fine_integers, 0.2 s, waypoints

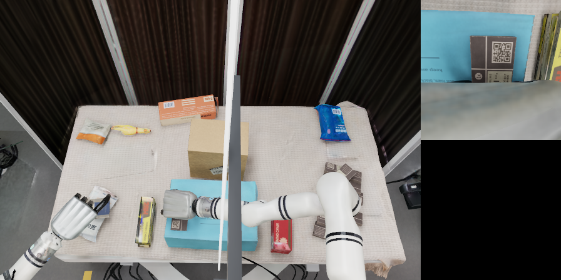R 324 130 113, 0 0 -100, 1 100 0, 48, tips -19 86 126, -34 125 144, -31 76 88, -43 78 70, -59 76 60. L 300 362 206, 56 -34 -76, 43 -66 61, 86, tips 2 73 138, 15 144 149, 19 75 87, 34 77 76, 49 78 63. Camera -33 17 1200, 49 2 -87, 3 -100 -1
32361,13047,11280,-188,-31404,-75,4766,-1913,8594,12562,-3400,12517,14407,-3076,7594,8846,-4293,7802,6989,-5891,7595,6046,29989,36198,20648,23854,8354,6008,8552,207,7290,13839,1502,14374,14945,1932,7539,8685,3392,7674,7553,4899,7845,6292

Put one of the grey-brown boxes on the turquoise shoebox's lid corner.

32362,13052,11279,-154,-31418,-82,3172,-1918,8580,12580,-3400,12578,14415,-3073,7595,8839,-4293,7802,6989,-5891,7595,6046,29986,36184,20643,23853,8352,6007,8982,197,7357,13795,1514,14291,14955,1929,7541,8678,3391,7674,7552,4898,7845,6292
